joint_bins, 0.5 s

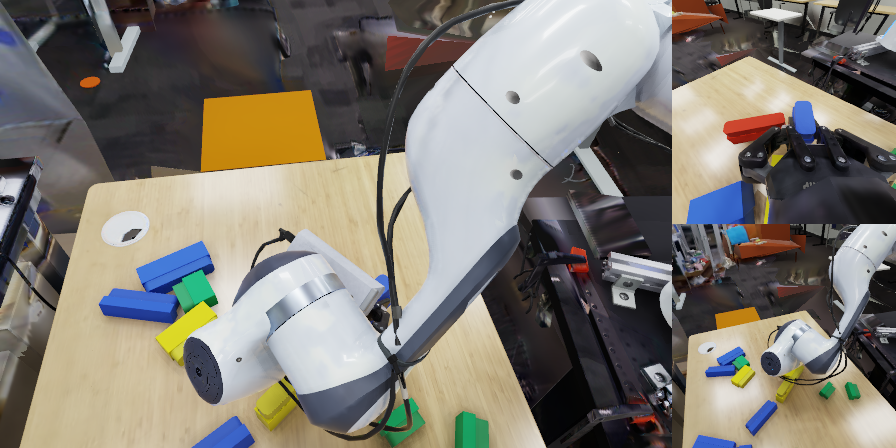R joints 1 54 12 -85 -37 87 -19, 512 -32 87, -56 -59 -58, -73 68 1, 32. Camera 574 349 717, 0 -65 -76, -100 -1 1

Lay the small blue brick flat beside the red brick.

127 140 128 136 129 131 132 1
